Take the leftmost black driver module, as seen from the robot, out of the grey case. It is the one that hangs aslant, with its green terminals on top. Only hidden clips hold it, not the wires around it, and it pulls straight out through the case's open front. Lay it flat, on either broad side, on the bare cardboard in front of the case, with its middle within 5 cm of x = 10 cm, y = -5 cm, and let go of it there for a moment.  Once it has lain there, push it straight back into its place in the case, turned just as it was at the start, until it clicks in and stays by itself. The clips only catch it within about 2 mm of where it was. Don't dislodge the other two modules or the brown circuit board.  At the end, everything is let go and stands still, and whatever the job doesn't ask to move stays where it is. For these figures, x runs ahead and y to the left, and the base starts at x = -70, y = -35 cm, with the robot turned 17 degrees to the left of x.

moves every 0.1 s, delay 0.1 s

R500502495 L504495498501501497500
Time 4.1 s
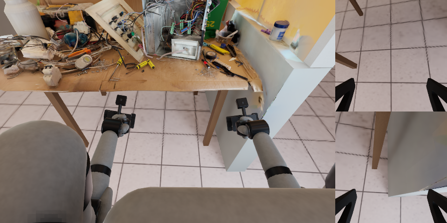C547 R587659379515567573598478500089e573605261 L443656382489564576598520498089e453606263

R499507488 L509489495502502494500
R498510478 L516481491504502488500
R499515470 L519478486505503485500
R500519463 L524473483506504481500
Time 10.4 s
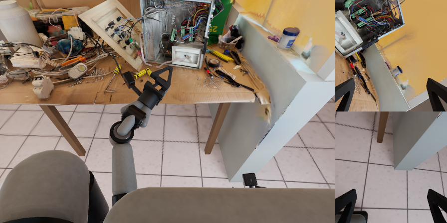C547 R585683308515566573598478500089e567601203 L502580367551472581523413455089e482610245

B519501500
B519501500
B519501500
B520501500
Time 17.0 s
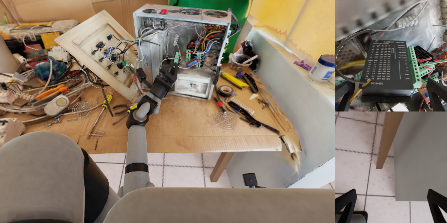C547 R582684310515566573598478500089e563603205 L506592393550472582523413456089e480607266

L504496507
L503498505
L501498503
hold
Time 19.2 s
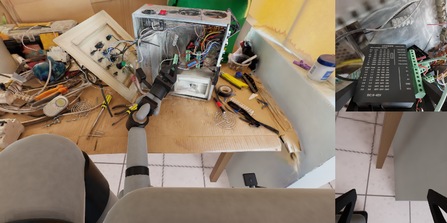C547 R582684310515566573598478500089e563603205 L504590387549472582524413456070e480608261

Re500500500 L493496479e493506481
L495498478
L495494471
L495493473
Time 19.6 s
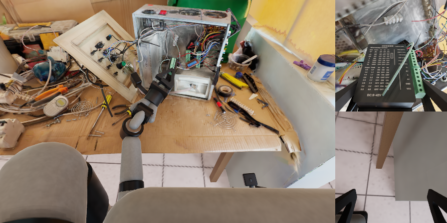C547 R582684310515566573598478500089e563603205 L501588376549471582524414455070e478611251

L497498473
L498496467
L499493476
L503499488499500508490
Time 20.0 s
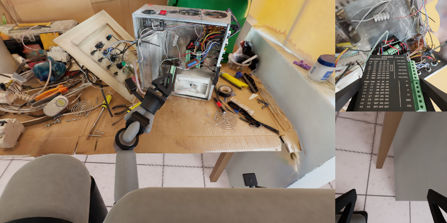C547 R582684310515566573598478500089e563603205 L500586366549471582524414455057e477612243

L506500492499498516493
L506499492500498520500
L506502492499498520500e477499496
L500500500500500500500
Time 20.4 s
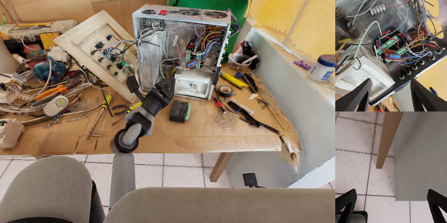C547 R582684310515566573598478500089e563603205 L502587363552484584545421458049e474612240

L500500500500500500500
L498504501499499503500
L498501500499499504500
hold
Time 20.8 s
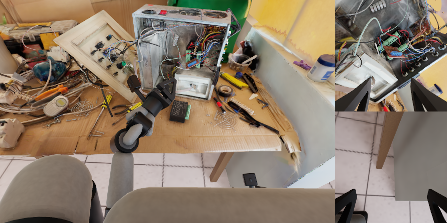C547 R582684310515566573598478500089e563603205 L503586363553484584544421457049e472612240

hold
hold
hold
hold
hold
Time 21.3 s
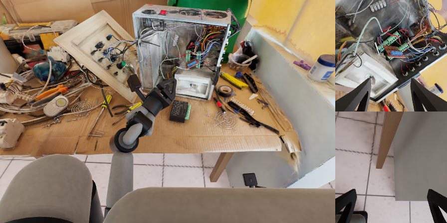C547 R582684310515566573598478500089e563603205 L503586363553484584544421457049e471612240

hold
L502505491500498507540
L504509482499496515540
L508514476498496517526
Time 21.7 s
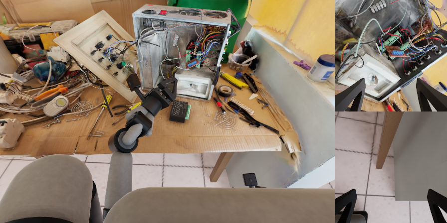C547 R582684310515566573598478500089e563603205 L503586361551490585554427458083e466611238

L507519477498496517506
L506520479498496518500e421480498
L507522479498497520500
L506519482499498519500
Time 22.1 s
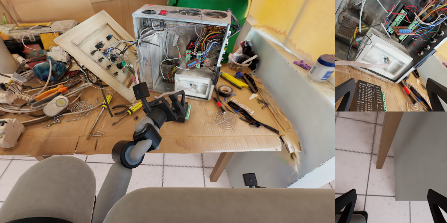C547 R582684310515566573598478500089e563603205 L505594352546505589573442465088e450606234

L505521483499497519500e479484501
L504521485499496518500
L505520485498496517500
R499496502 L503519487497496516500e531499474
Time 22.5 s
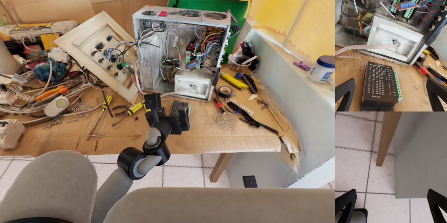C547 R583687308516568572597478500089e563602205 L507603346539516591588465469088e442602234

R498497503 L504517488497495516500
L504516489498495516500e529504482
R499503499 L504514490497496515500
R499502499 L503514497497496516500
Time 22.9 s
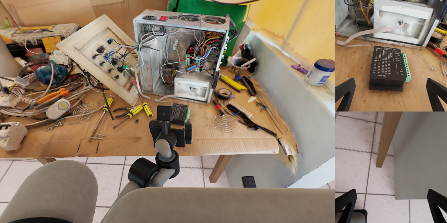C547 R584691316515567573598478500089e565606213 L508615349527527592596488476088e454608234

R499502500 L504513502498495516500e532508496
L505511511499497509500e532509501
L507509515
L506506515
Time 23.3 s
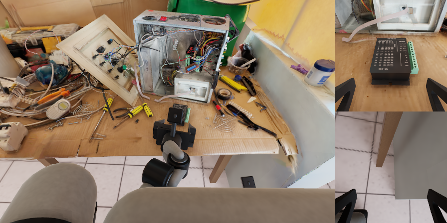C547 R583691316515567573598478500089e565606213 L510620352518532593598501480088e465611233

L504504514e522505503
L505503511e526505499
L504505508
L503507506
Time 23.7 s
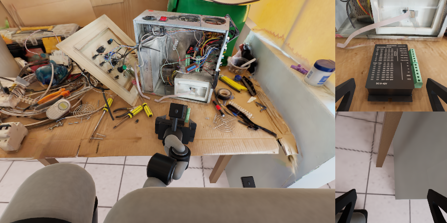C547 R583692316515567573598478500089e565606214 L511620356519531593598501480088e470612235

L503505507
Re500500499 L504502505e499502507
L504500505
L503501506
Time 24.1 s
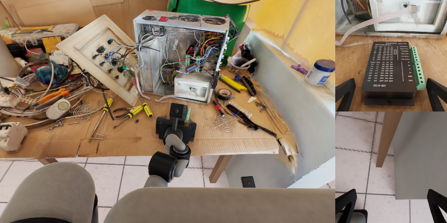C547 R583692316515567573598478500089e565606214 L511621358519532593598501480088e471612236

L503503504
L502502502
L502500501
hold
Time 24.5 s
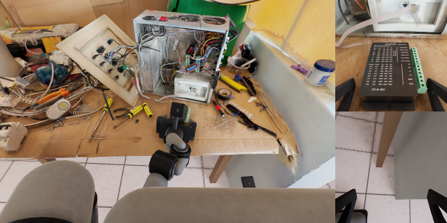C547 R583692316515567573598478500089e565606214 L511622359519532593598502480088e471612238

hold
hold
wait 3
L502499502500501499493
L504499504500502499493
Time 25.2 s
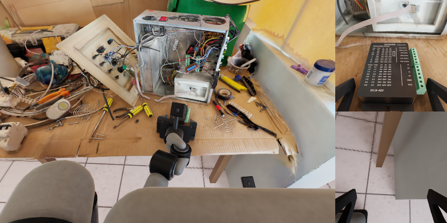C547 R583692316515567573598478500089e565606214 L512622359519532593598501480086e471612238

L503499504500502499464e506500501
L502498502500501499468e506500500
L500498501500500500481
L500499499500500501481
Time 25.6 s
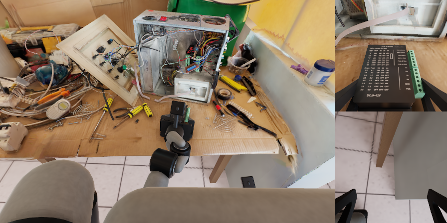C547 R583692316515567573598478500089e565606214 L513622360521532592598499478070e472613238

L500499500500500501481
L500495500
L499491501
L494492505500503501490
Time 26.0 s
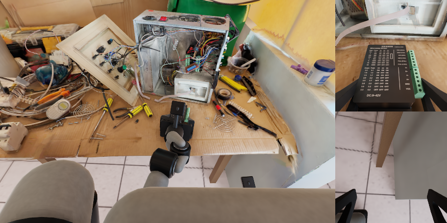C547 R583692316515567573598478500089e565606214 L512622360521533592598500478070e472613239

L492491508501504501490
L492491508502503500490e501500502
L496494506501504500490e505500500
L495497505
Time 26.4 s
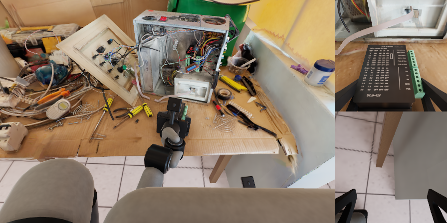C547 R583692316515567573598478500089e565606214 L510621363526533591596500473070e471613240

L493499505501502500490
L496498505
L498497504
L501499502
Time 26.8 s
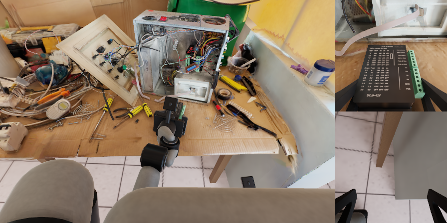C547 R583692316515567573598478500089e565606214 L507622364526533591596501472070e472613240

L502501501
hold
L501500500
hold
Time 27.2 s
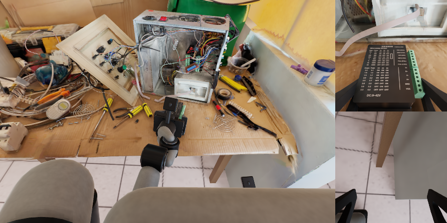C547 R583692316515567573598478500089e565606214 L508622365526532591596501472070e472613240

hold
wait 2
L501500500500501500521
L501499500500501500521
L500499500500501500517
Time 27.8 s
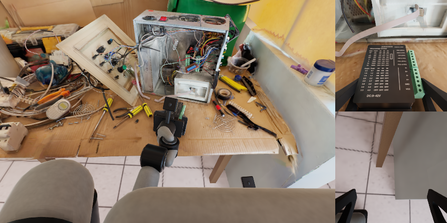C547 R583692316515567573598478500089e565606214 L508622365527532591596501471087e472613240

hold
hold
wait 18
L500500500500500500491
L500500500500500500491
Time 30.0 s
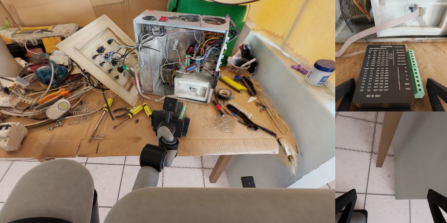C547 R583692316515567573598478500089e565606214 L508622365528532591596501471085e471613240

L500499500500500500465
L500499500500500500470
L500499500500500500480
L500499500500500500480
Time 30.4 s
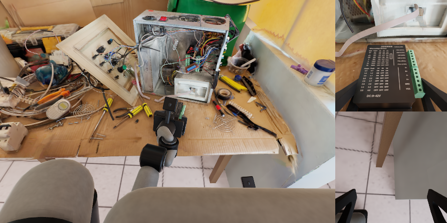C547 R583692316515567573598478500089e565606214 L508622365528532591596501471070e471613240

L500500500500500500480
L500498500
L500495500
L500491500
L500485500
L500476501501501492490
L502468502503502484490
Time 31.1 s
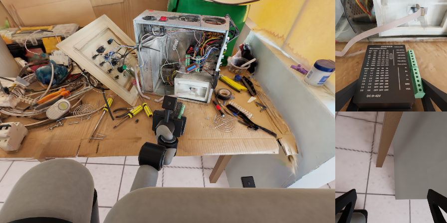C547 R583692316515567573598478500089e565606214 L508619364530533590595497469070e472613240

L499467503503502480490
L497469503502501480490
L498471503502502480490
L497472503502502480490
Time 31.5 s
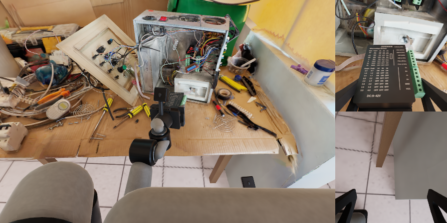C547 R583692316515567573598478500089e565606214 L508607365542520589589470465070e476613239

Re500499500 L497482502501500488490e502500503
L498482503502500488490e501500504
Re500499500 L497487503502500492490e496500503
L496482504502501488490
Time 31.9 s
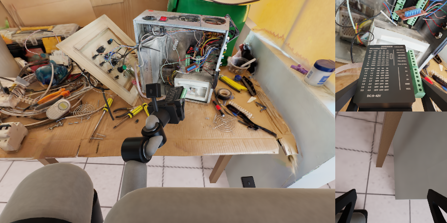C547 R583692316515567573598478500089e565606214 L507603366545513588583458464070e478614240

Re500499500 L498487503501501492490e500500504
L496485504502500489490
Re500499500 L498488504502500492490e499500504
L496486505502500488490
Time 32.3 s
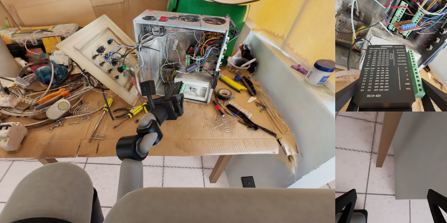C547 R583692316515567573598478500089e565606214 L506599366548506587576447461070e479614241

Re500499500 L498490504501500491490e498500504
L496489505501501488490
Re500499500 L497491504501501492490e497500504
L495489505501501489490
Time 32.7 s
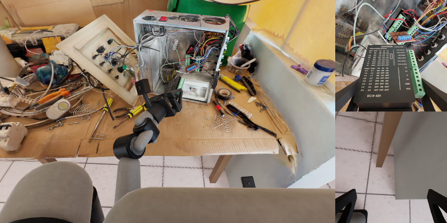C547 R583692316515567573598478500089e565606214 L505597368550499586567437460070e479614242

L496487506502501484490
Re500499500 L495491505502500488490e502500504
L496492505501501487490
Re500499500 L497495503500501492490e495500503
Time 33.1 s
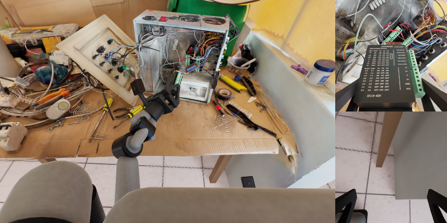C547 R583692316515567573598478500089e565606214 L504594369551488585553427458070e480614244

L495494506501501489490
Re500499500 L498494504502500492490e496499503
L495496506501500489490
L494496507501502484490
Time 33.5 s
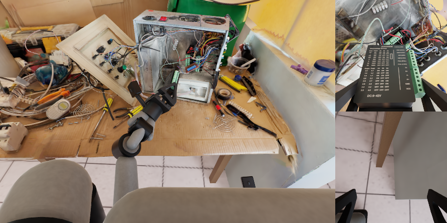C547 R583692316515567573598478500089e565606214 L503593370551481584543421457070e480614245

Re500499500 L495497507502501488490e501499506
L496497507502501488490
L499497519502501492490
L502500532501501496490
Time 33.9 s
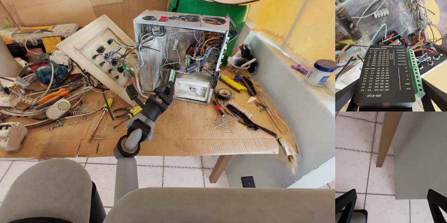C547 R583692316515567573598478500089e565606214 L502595374549473583528415456070e480614248

L500495525
L502491524
L503497527
L504500528
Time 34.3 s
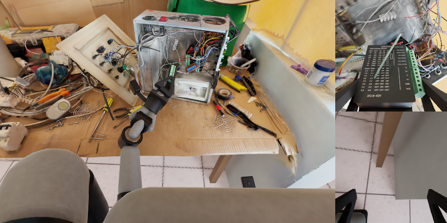C547 R583692316515567573598478500089e565606214 L503597385549473583527414456070e480613257

L503495523
L503493520
L502494517
L502494514
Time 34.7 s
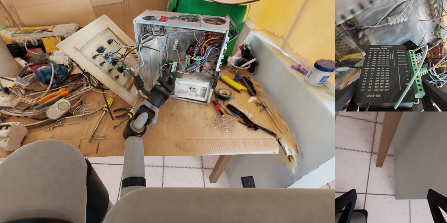C547 R583692316515567573598478500089e565606214 L504598392549472583527415455070e480611264

L501494509
L501494508
L501496508
L502495510
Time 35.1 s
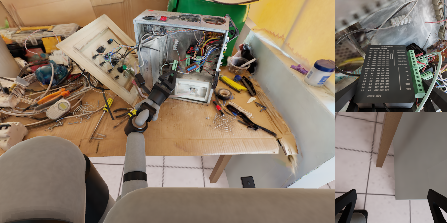C547 R583692316515567573598478500089e565606214 L505598395549472583527415455070e481611268

L502495509
L502494508
L501494506
L500494503
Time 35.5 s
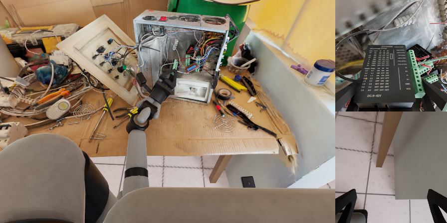C547 R583692316515567573598478500089e565606214 L506598397549472583527415455070e481610270

L500494502
L500495502
L500495502
L500494502
L500495501
L500497501
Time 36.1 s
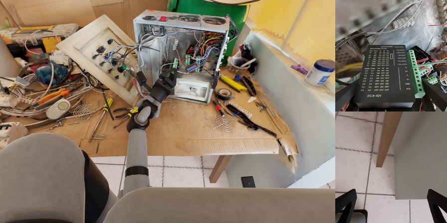C547 R583692316515567573598478500089e565606214 L506597398549471583527415455070e481610270

hold
hold
hold
hold
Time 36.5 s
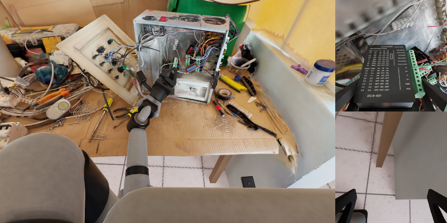C547 R583692316515567573598478500089e565606214 L506597398548471583527415454070e481609271

hold
L502501502
L503502504500500498490
L503501505
L502499505
L501498507
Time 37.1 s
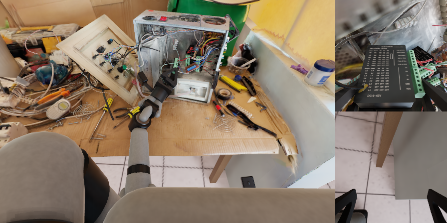C547 R583692316515567573598478500089e565606214 L507598399548471583525415455070e482609272

L501496509
L501495509
L499495507
L499495505
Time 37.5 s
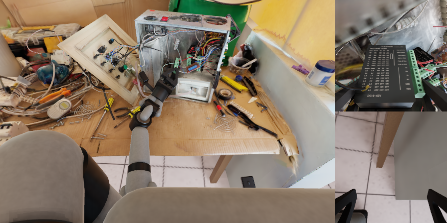C547 R583692316515567573598478500089e565606214 L507599400549470582524415454070e482608273

L499495505
L499496504
L499496504
L499495504
L499496504
L499496504
L499496504
L499496504
L499496504
L499496504
L499496504
L498496501
L498495498
L498497499
L499497497
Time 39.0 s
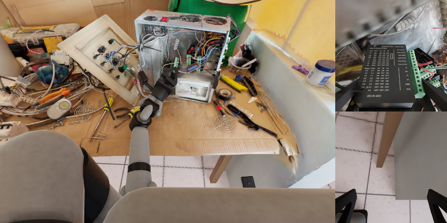C547 R583692316515567573598478500089e565606214 L507598400548470582525415454070e482609273

L500500495
L500501495
L501503497
L502502498
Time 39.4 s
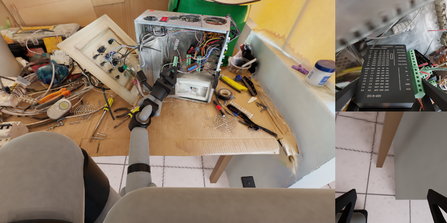C547 R583692316515567573598478500089e565606214 L506597400547469583525415454070e482609272

L502502498
L502502498
L502501498
L502501499
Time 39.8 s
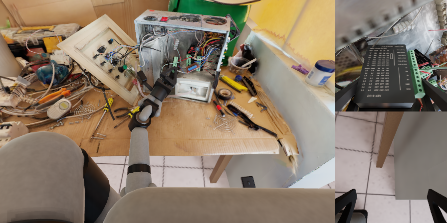C547 R583692316515567573598478500089e565606214 L506597399547470583526415454070e482609272

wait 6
L502500500500501501490
L505501499
L504500501
L502499503
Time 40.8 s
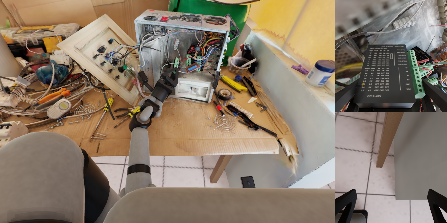C547 R583692316515567573598478500089e565606214 L508598399549470582525415454070e482609272

L499499503
L499498503
L499498502
L499497502
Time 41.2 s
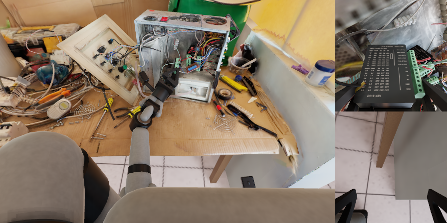C547 R583692316515567573598478500089e565606214 L508598399549471582526415455070e482609272

L499497502
L499498501
L499498501
L499498501
L499498501
L499497500
L500497500
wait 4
L500499501
L499499503
L500498504
L500498505
L500498504
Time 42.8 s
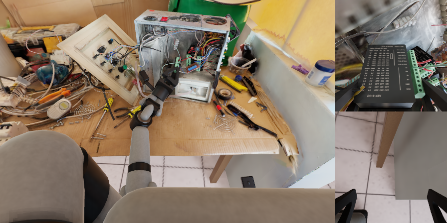C547 R583692316515567573598478501089e565606214 L508598400549470582526415454070e482608273

L501498503
L500498502
L499499501
L499498501
L499499501
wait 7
L500499503
L501499505
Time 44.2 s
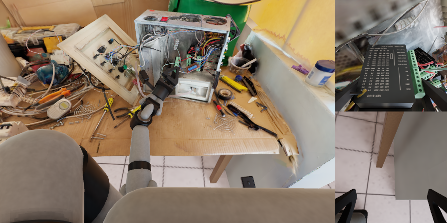C547 R583692316515567573598478500089e565606214 L508598401549470582526415454070e482608274

L501498504
L501497503
L501497502
L501497502
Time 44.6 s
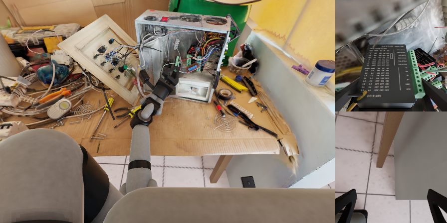C547 R583692316515567573598478500089e565606214 L508598402549470582525415454070e482608275

L500497502
L500497502
L501497502
L500497502
L500497502
L500497502
L500497502
L500498502
L500497502
L499499501501500500514
L498500500501500500510
L498500500500500500518
L499505497499501499510
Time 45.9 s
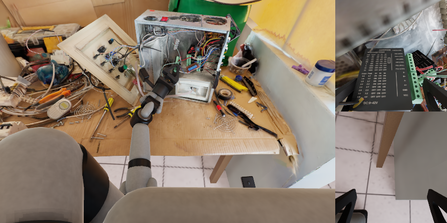C547 R583692316515567573598478500089e565606214 L508596403549469582526416453083e482608275

L499506497499501499506
L500507497
L501506496
L500506497
